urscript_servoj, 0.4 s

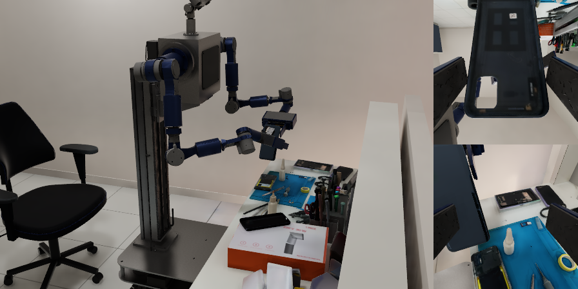R joints -82 74 60 -100 66 51 -51, 453 12 197, 29 86 -42, 94 -34 -5, 86. L joints -94 -94 83 -96 -75 103 -97, 403 138 201, -6 -98 -21, 100 -6 1, 77. Torso joints 646. Base. Camera 802 -1847 876, -30 89 -34, 95 32 0
servoj([-1.4339, 1.2989, 1.0530, -1.7389, 1.1496, 0.8967, -0.8917]) # right
rq_move(0) # right
servoj([-1.6413, -1.6441, 1.4505, -1.6766, -1.3023, 1.7893, -1.6849]) # left
rq_move(27) # left
set_torso([0.646])
set_base([0.000, 0.000, 0.0000])

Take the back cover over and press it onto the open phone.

servoj([-1.2162, 1.3228, 0.8237, -1.5632, 1.2765, 0.9627, -1.0307]) # right
rq_move(44) # left
set_base([0.000, 0.000, -0.0001])
